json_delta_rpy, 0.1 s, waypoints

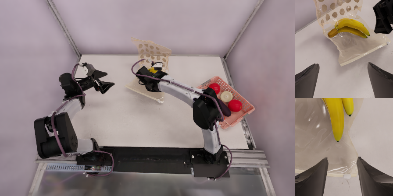R 376 -33 112, 67 -23 -70, -16 -97 17, 47. L 361 242 216, 60 -80 -1, -80 -60 1, 80. Camera -121 16 838, 50 2 -87, 2 -100 -1

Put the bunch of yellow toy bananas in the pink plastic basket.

{"right": {"position": {"x": 15.2, "y": 9.6, "z": 8.8}, "rotation": {"roll": 0.8, "pitch": -4.3, "yaw": -2.0}}, "left": {"position": {"x": -0.6, "y": -0.3, "z": 0.3}, "rotation": {"roll": -0.1, "pitch": 0.4, "yaw": 0.0}}}
